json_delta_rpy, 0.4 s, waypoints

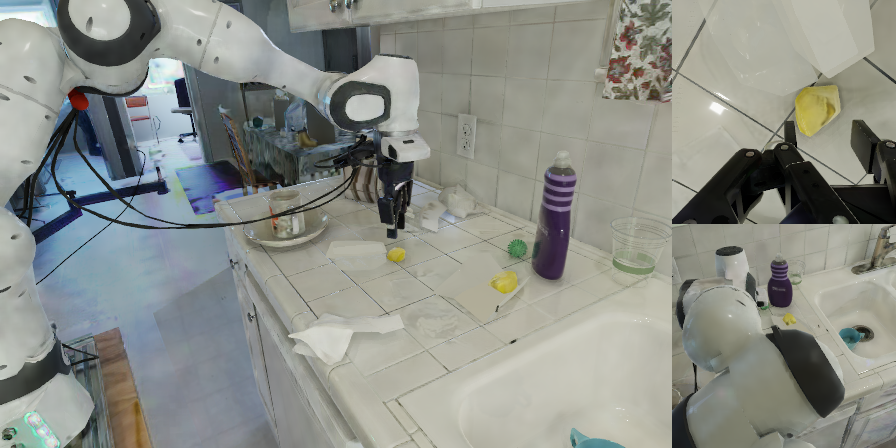R 687 -49 72, -1 0 -100, 87 49 -1, 45. Camera 165 -685 460, 46 79 -41, 84 -54 -8

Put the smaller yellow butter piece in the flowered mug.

{"arm": {"position": {"x": 1.6, "y": 4.4, "z": -44.6}, "rotation": {"roll": 0.1, "pitch": -0.3, "yaw": -0.7}}}
